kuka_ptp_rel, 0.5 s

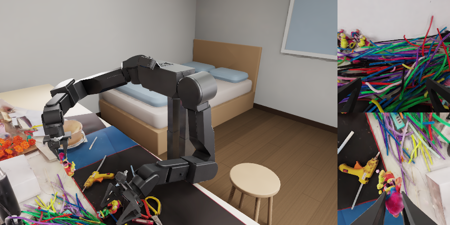R joints -69 35 76 -89 -76 17 82, 461 -118 167, 3 17 -99, 94 -35 -3, 22. L joints -2 -5 1 113 5 1 -43, 439 232 116, 92 1 -38, 1 -100 -1, 99. Camera 684 778 730, -61 -67 -41, -74 67 0

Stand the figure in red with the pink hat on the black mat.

R: PTP_REL {A1 -1.21, A2 -9.08, A3 9.52, A4 -3.08, A5 2.41, A6 -4.39, A7 -5.35}
R: GRIP(0.0)
